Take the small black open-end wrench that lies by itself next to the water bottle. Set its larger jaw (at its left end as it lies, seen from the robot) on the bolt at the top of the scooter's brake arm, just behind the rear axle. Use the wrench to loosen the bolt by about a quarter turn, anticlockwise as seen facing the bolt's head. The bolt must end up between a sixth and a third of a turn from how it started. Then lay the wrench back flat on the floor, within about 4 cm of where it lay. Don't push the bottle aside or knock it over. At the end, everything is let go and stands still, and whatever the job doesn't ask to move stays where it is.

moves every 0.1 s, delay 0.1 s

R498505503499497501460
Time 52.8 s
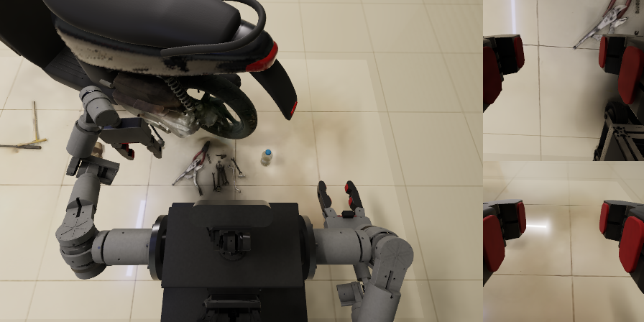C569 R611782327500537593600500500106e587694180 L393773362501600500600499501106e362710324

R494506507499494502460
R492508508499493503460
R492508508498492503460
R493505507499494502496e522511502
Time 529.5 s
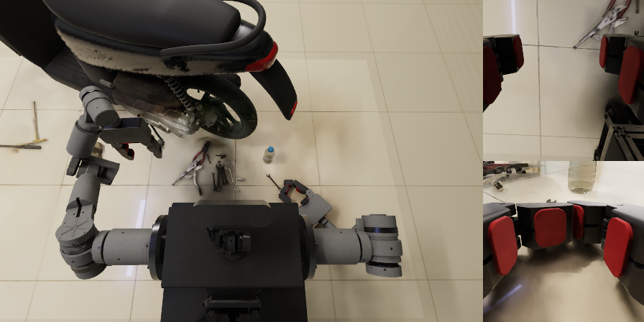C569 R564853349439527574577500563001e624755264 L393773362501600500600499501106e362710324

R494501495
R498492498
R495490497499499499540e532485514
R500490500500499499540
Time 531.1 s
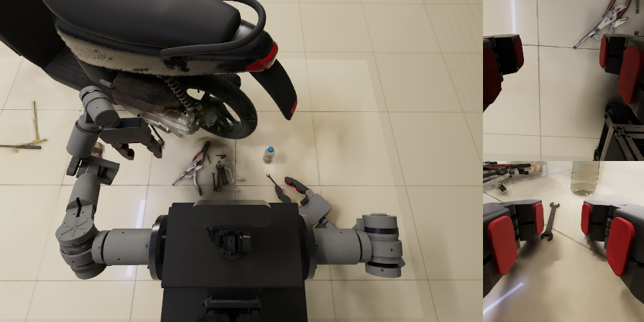C569 R563851348439529574577500564055e632751267 L393773362501600500600499501106e362710324

R500500500500500500514
hold
R500500500500500500508
R500500500500500500506
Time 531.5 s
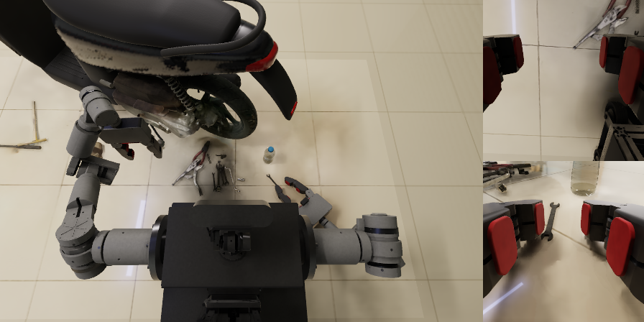C569 R563851348439529574577500564062e632751267 L393773362501600500600499501106e362710324

hold
R500500500500500500514
hold
hold
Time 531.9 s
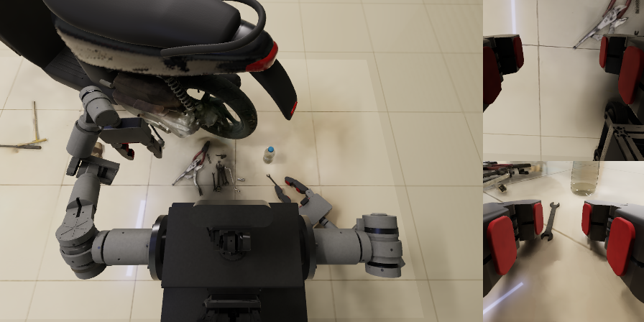C569 R563851348439529574577500564053e632751267 L393773362501600500600499501106e362710324

R500500500500500500516
hold
R500500500500500500506
R500500500500500500512
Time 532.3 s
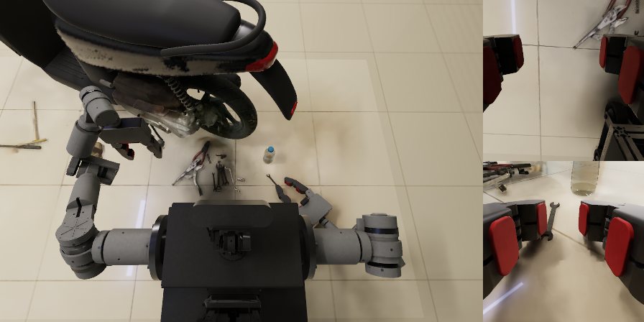C569 R563851348439529574577500564059e632751267 L393773362501600500600499501106e362710324

hold
R500500500500500500511
hold
hold
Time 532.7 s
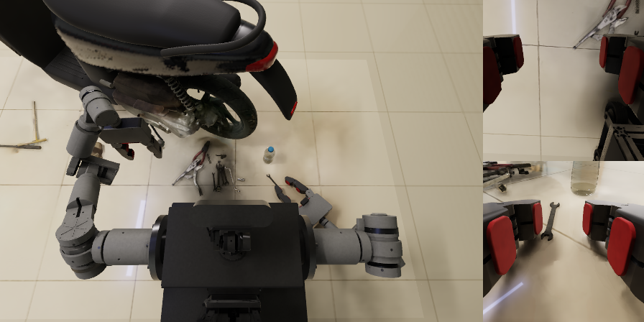C569 R563851348439529574577500564054e632751267 L393773362501600500600499501106e362710324

R500500500500500500514
hold
hold
R500500500500500500516
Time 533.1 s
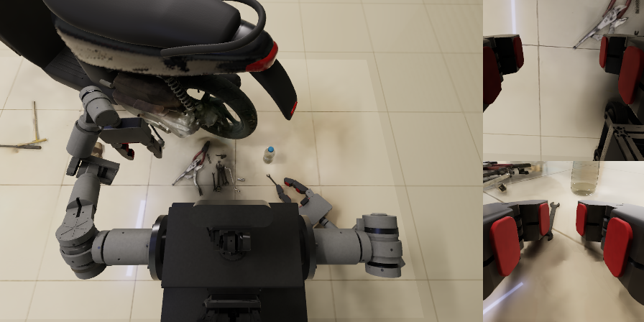C569 R563851348439529574577500564056e632751267 L393773362501600500600499501106e362710324

hold
R500500500500500500508
R500500500500500500506
hold
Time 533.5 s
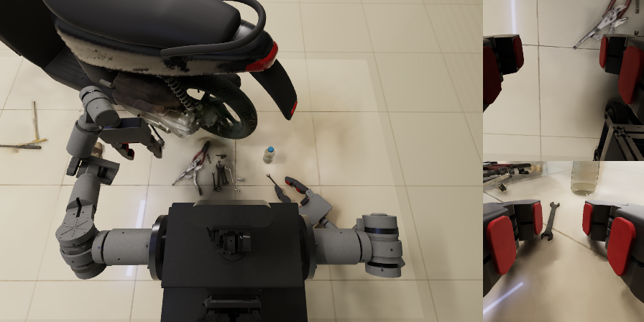C569 R563851348439529574577500564055e632751267 L393773362501600500600499501106e362710324

R501500500500500500514
hold
hold
R500500500500500500516
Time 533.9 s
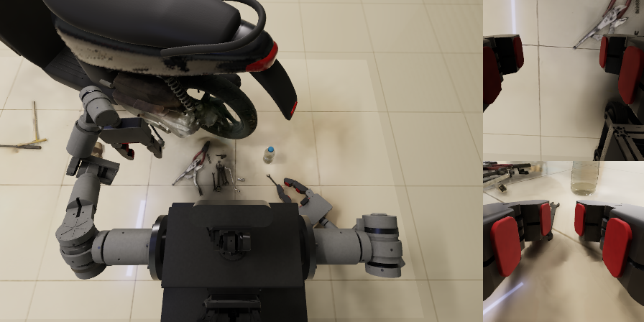C569 R563851348439529574577500564054e632751267 L393773362501600500600499501106e362710324

hold
R500500500500500500506
R500500500500500500512
hold
